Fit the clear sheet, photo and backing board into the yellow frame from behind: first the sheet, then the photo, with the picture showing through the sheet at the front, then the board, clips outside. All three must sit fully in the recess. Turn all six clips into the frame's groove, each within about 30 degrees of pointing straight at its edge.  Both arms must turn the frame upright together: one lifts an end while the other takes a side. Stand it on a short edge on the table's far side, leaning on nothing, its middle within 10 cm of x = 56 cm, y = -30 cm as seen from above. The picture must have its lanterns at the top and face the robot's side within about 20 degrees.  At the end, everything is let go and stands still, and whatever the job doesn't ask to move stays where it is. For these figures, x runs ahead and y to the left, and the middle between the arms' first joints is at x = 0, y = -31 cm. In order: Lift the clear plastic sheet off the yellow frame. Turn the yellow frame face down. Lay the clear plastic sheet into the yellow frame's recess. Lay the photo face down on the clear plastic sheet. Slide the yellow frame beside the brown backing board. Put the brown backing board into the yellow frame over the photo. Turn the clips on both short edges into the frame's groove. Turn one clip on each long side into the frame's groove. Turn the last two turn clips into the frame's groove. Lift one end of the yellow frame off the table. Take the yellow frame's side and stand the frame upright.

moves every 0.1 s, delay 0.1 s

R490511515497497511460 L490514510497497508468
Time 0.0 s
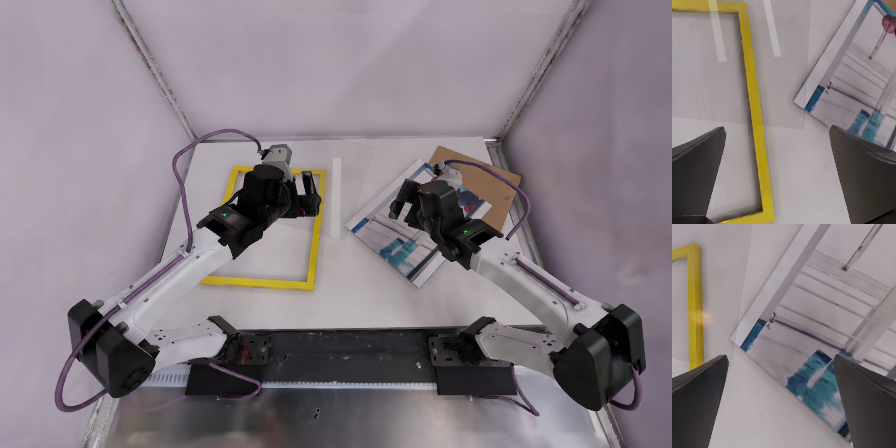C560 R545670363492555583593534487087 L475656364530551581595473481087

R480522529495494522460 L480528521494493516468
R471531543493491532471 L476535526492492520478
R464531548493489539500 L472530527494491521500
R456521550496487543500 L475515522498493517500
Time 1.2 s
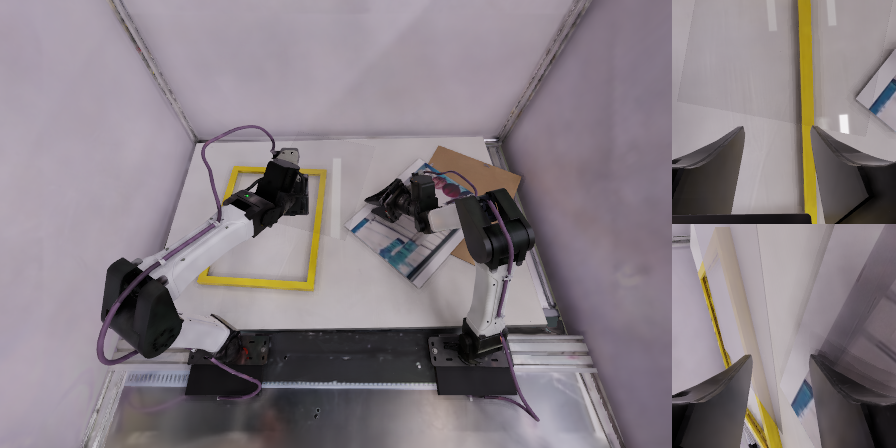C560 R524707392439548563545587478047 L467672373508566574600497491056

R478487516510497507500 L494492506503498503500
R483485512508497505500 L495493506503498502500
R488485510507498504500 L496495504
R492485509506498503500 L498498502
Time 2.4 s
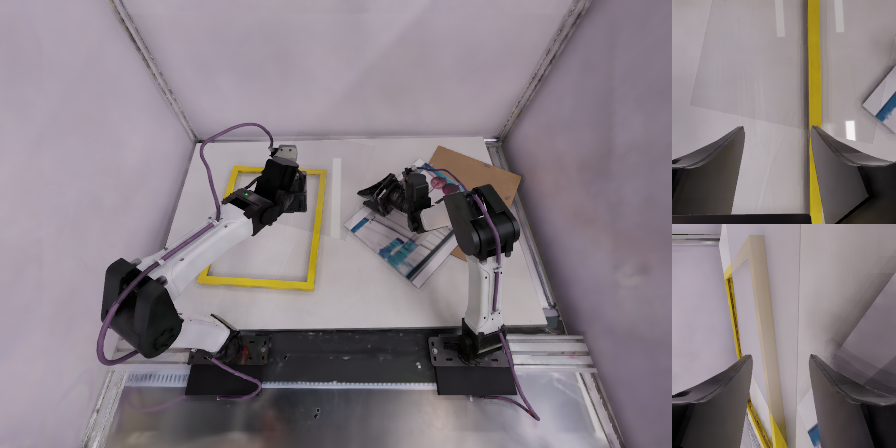C560 R518704398434536566539591488047 L466670374505564576600500494056

R501502499
R501502499
R501502499
R501502499
R501502499
R501502499
R501502499
R501502499
R501502499
R501502499
R501502499
R501502499
R501502499
R501502499
R498504501
R497506502
R496506503
R494505504
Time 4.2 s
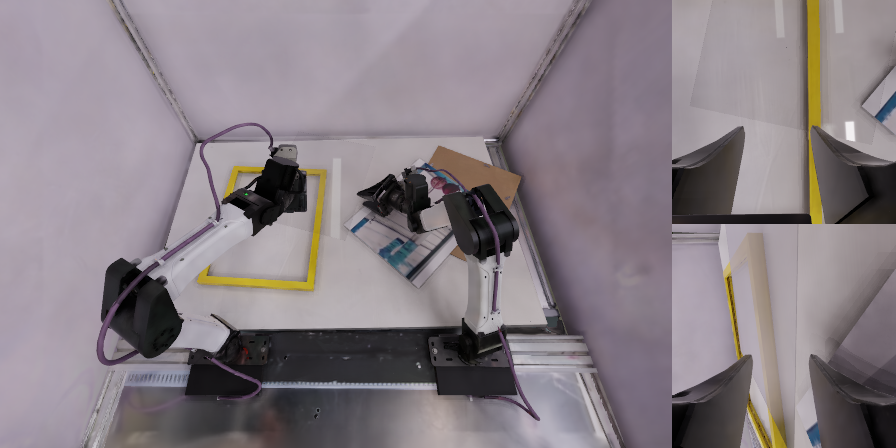C560 R518706397434537565539591487047 L466670374505564577600500494056

R493501507
R493498508502501500500
R493496511503502500500
R494495512503502500500
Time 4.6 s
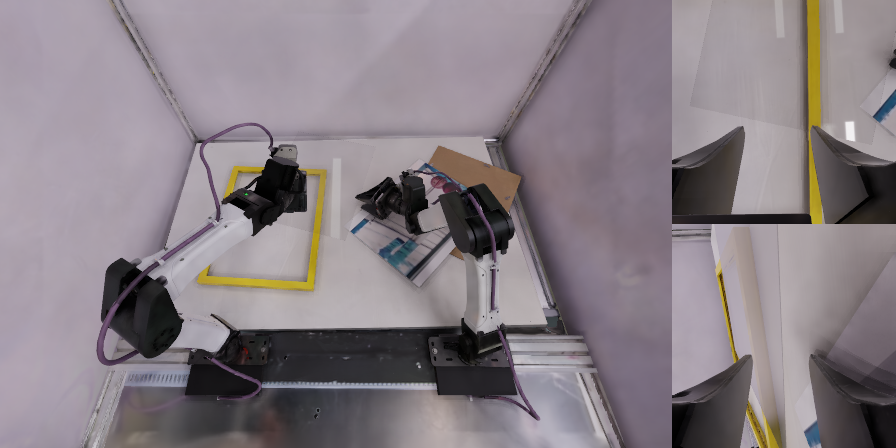C560 R517708397433539564539591486047 L466670374505564577600500494056

R495495511503502500500
R497495510503502500500
R498495509503502500500
R499494508503502500500
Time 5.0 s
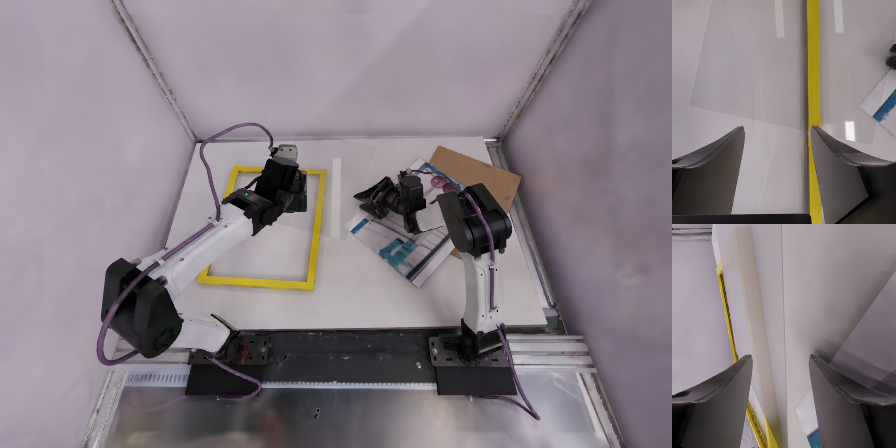C560 R515709398433538564539591486047 L466670374505564577600500494056

R499494508503502500500
R499494508503502500500
R499495508502502500500
R499495506
R499497503
hold
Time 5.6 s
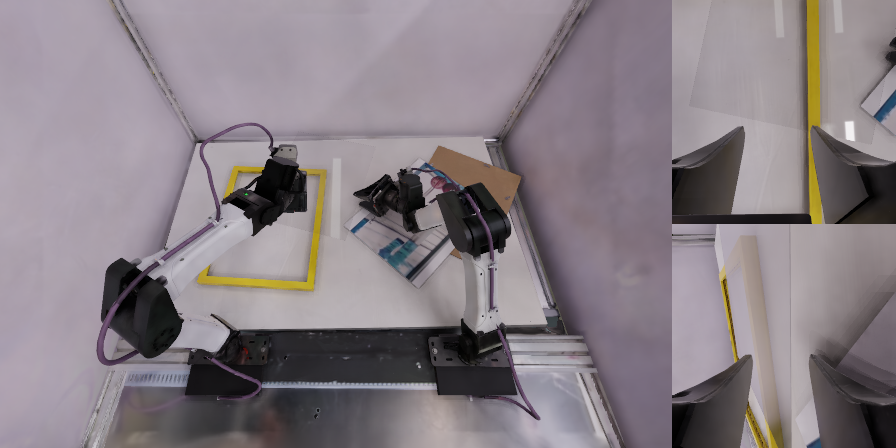C560 R515708399434538565539591487047 L466670374505564577600500493056

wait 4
R497499503
R494499505
R492499508
R491501508
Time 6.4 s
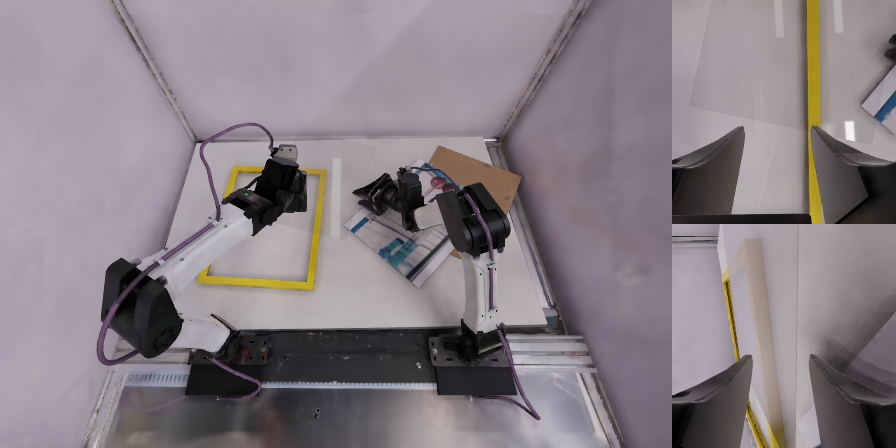C560 R514707401434536566538592488047 L466670374505564577600500493056

R492504507
R492506507
R492507506497500499500
R492506506497500499500
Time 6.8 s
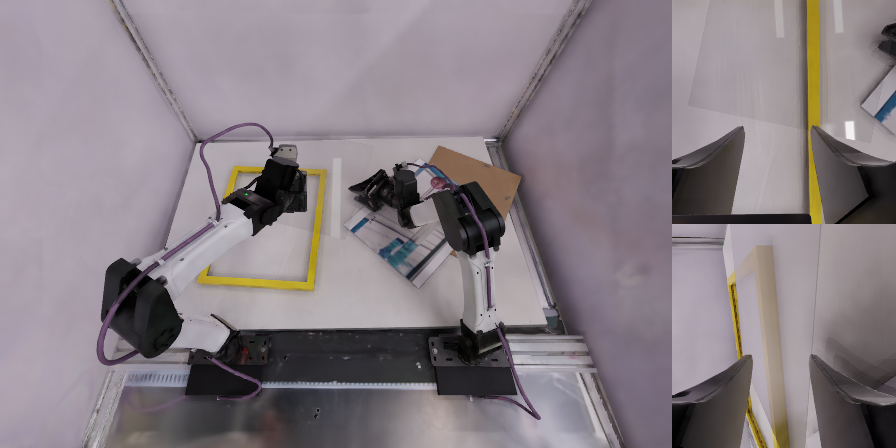C560 R511706404434535566538592490047 L466670374505564577600500493056

R494501504497500500500
R496497503498500502500
R499490501499500507500
R501484500501500511500
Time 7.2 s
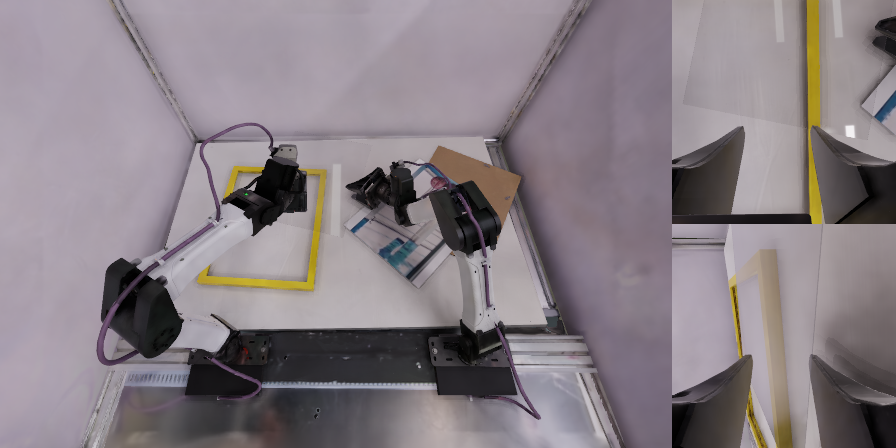C560 R509705405433534566537592489047 L466670374505564577600500493056

R503482500503500515500
R504483498505499517500
R504490494504498515500
R507495493502498512500
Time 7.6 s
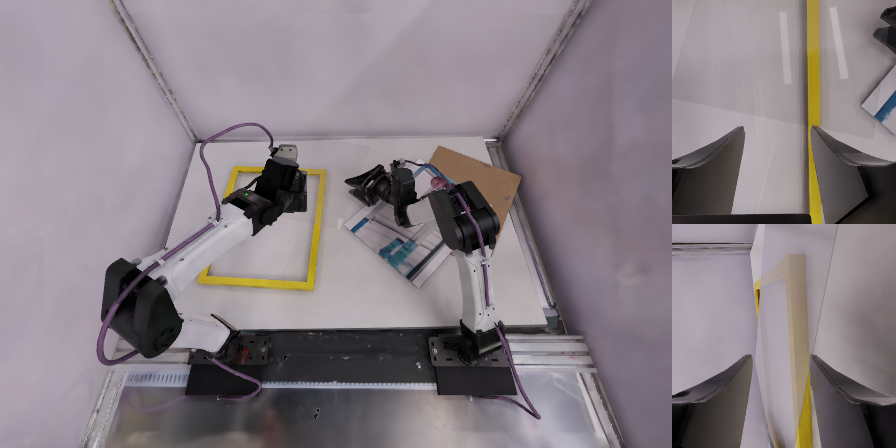C560 R508700407431524568525596492047 L466670374505564577600500493056

R508496495501498508500
R507495496502499506500
R507497496501499503500
R507501496
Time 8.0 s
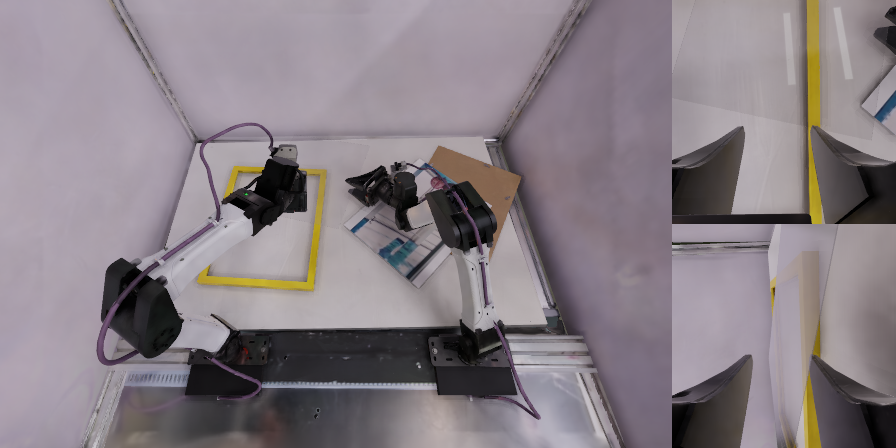C560 R508698406429517568517598494047 L466670374505564577600500493056

R507504495
R507505496
R505502498
R502500500
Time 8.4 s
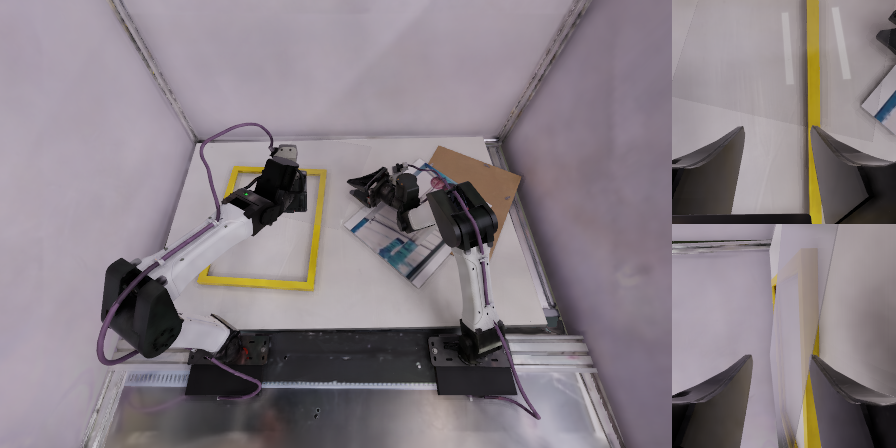C560 R509699405428516568517598494047 L466670374505564577600500493056

hold
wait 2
R497503497499501497500
R496506494498502494500
R494510491497504491500
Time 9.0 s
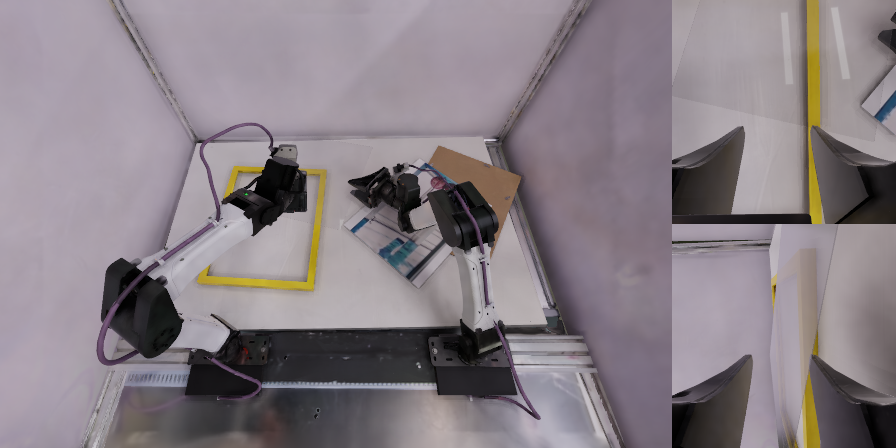C560 R510700405428517568517598493047 L466670374505564577600500493056

R494511491496505488500
R491507491497506487500
R491501492498506486500
R493499493499506486500
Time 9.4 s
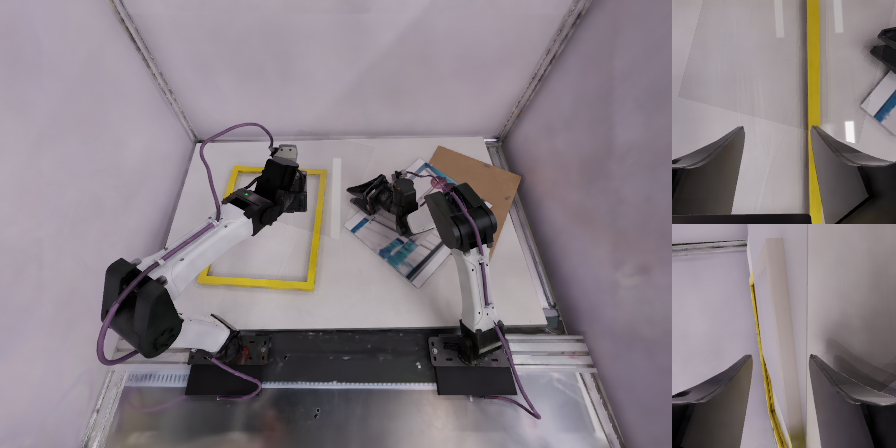C560 R508706402432526568524596487047 L466670374505564577600500493056

R495502492498506485500
R501504491498506488500
R504503490499504490500
R507501490499503492500
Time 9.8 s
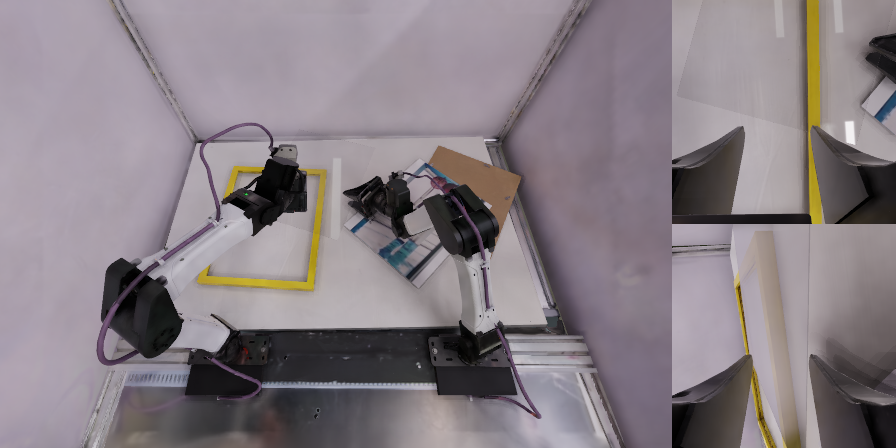C560 R507707399437533570532593485047 L466670374505564577600500493056

R507497492500503494500
R507494493501502495500
R507492493502502496500
R507492494502501496500
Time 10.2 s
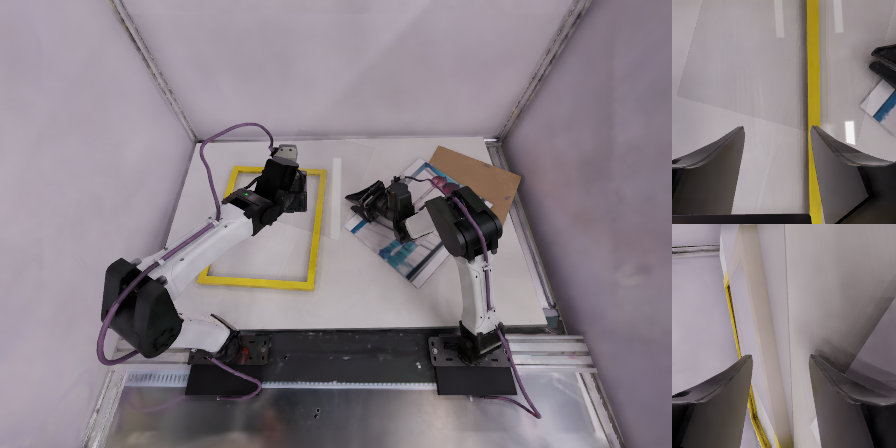C560 R509709396439537570535592482047 L466670374505564577600500493056

R504492496502501497500
R502492498502501497500
R502492500502501497500
R501492500502501497500
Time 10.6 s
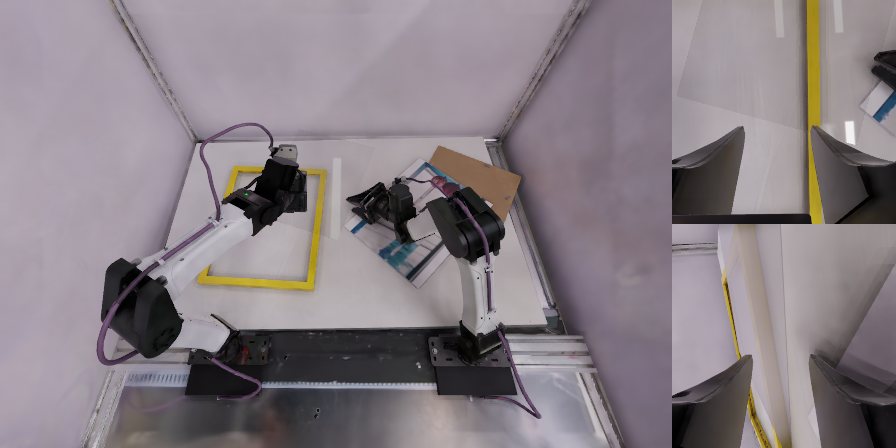C560 R509709394439537570536592482047 L466670374505564577600500493056

R501492500502501497500
R502492500502501497500
R501493500502501498500
R501495501
R501501500
